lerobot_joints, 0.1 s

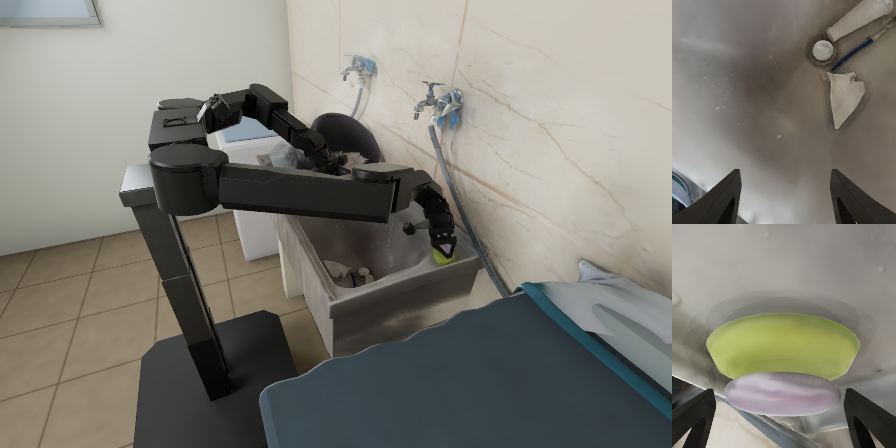R joints -84 23 104 -53 55 61 -33, 641 -278 259, 32 -23 -92, 56 83 -1, 76. L joints 84 -44 -103 111 80 16 -52, 437 123 299, 30 -30 -90, -80 -60 -7, 53. Camera 56 -855 855, 31 77 -56, 93 -37 0
{"right_j1.pos": -83.7, "right_j2.pos": 22.7, "right_j3.pos": 103.8, "right_j4.pos": -53.4, "right_j5.pos": 54.9, "right_j6.pos": 60.8, "right_j7.pos": -32.7, "right_grip.pos": 76, "left_j1.pos": 83.9, "left_j2.pos": -43.9, "left_j3.pos": -102.6, "left_j4.pos": 111.0, "left_j5.pos": 79.7, "left_j6.pos": 16.1, "left_j7.pos": -51.7, "left_grip.pos": 53}

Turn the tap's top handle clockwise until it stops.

{"right_j1.pos": -85.3, "right_j2.pos": 23.5, "right_j3.pos": 103.6, "right_j4.pos": -56.5, "right_j5.pos": 54.4, "right_j6.pos": 63.0, "right_j7.pos": -32.8, "right_grip.pos": 78, "left_j1.pos": 83.9, "left_j2.pos": -43.9, "left_j3.pos": -102.6, "left_j4.pos": 111.0, "left_j5.pos": 79.7, "left_j6.pos": 16.1, "left_j7.pos": -51.7, "left_grip.pos": 55}
